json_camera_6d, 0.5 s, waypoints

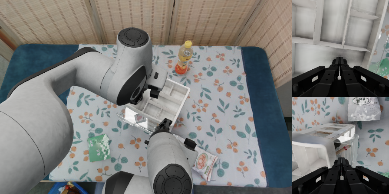R 45 117 655, -1 -12 99, -41 91 11, 1. L -23 -2 716, 1 41 91, -30 87 -38, 2. Camera 869, -1 -40 -92
{"right": {"position": [0.045, 0.117, 0.655], "rotation": [0.912, 0.406, 0.056, -0.410, 0.905, 0.110], "gripper": 0.001}, "left": {"position": [-0.023, -0.002, 0.716], "rotation": [0.953, 0.272, -0.134, -0.303, 0.872, -0.384], "gripper": 0.002}}

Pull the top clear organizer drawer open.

{"right": {"position": [0.049, 0.117, 0.686], "rotation": [0.912, 0.407, 0.061, -0.411, 0.905, 0.106], "gripper": 0.000}, "left": {"position": [-0.020, 0.007, 0.732], "rotation": [0.955, 0.264, -0.131, -0.295, 0.875, -0.385], "gripper": 0.000}}
